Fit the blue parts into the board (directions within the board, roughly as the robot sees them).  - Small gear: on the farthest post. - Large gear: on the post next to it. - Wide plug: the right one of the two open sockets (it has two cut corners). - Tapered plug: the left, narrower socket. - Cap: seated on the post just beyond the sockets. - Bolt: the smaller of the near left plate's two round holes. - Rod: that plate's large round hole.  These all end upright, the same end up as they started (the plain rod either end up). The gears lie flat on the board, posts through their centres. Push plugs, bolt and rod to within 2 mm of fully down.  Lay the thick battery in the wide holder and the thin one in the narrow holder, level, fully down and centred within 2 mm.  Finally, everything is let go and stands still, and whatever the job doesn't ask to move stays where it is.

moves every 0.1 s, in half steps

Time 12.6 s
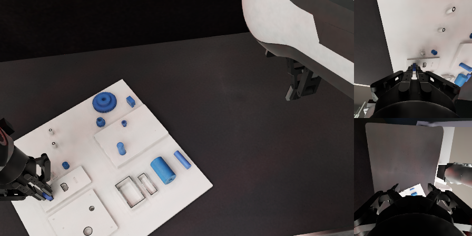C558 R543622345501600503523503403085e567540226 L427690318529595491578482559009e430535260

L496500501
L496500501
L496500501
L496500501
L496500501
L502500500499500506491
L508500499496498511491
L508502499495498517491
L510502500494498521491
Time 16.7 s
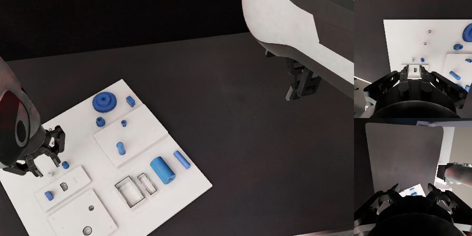C558 R543622345501600503523503403085e567540226 L429681331503600496580500559032e435534256

L541520554512498510500
L533536534505498505500
L527544517
L523534506
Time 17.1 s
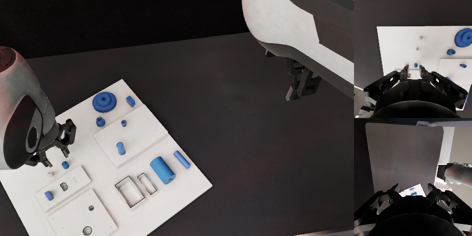C558 R543622345501600503523503403085e567540226 L432685337499600501581500559032e434536262

L518520501
L513506498
L511498498
L511494498
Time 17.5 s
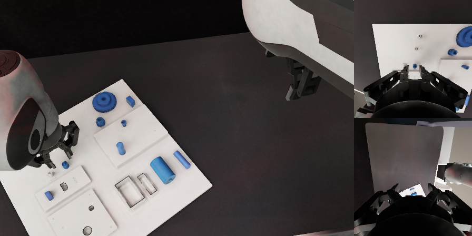C558 R543622345501600503523503403085e567540226 L433687338500600500580500560032e433537265

L511494496
L509494495
L509496495
L505496495
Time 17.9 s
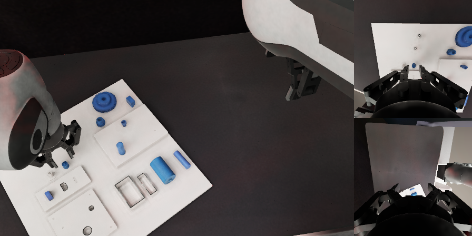C558 R543622345501600503523503403085e567540226 L434687338500600501580499560032e433537265

L501496494
L499496494
L497496493
L497496495
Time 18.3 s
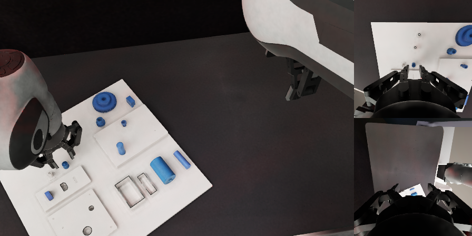C558 R543622345501600503523503403085e567540226 L434687337500600500580500560032e433537265

L498496498
L498496498
hold
hold
